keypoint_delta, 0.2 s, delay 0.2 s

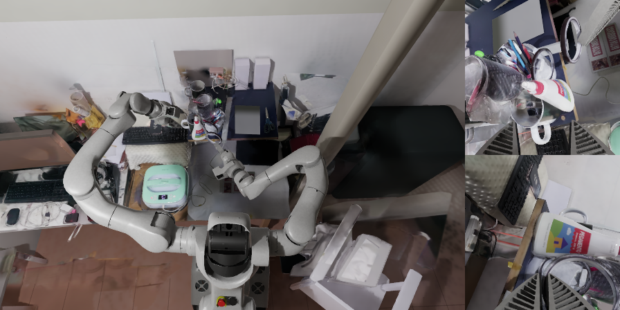R -84 1186 732, -46 32 83, -31 -93 18, 6. L -253 1030 784, 35 85 40, -15 47 -87, 58. Camera 1597, 0 87 49, 100 0 0

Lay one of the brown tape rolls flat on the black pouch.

R512503501493499496498509495 L500500500499502496501498504
